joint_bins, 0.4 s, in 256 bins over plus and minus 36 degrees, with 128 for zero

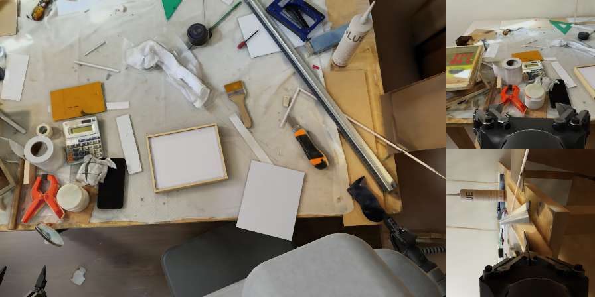R joints 27 -67 -125 102 118 -17 -57, 95 -435 33, 97 6 -24, -24 -1 -97, 1. L joints 134 -49 -114 -122 -52 34 49, 294 455 238, 76 -30 -57, -37 -93 0, 89. Camera 127 41 1193, 26 -11 -96, -38 -93 0

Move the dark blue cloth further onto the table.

98 131 146 160 147 133 178 85 128 128 128 128 128 128 128 255
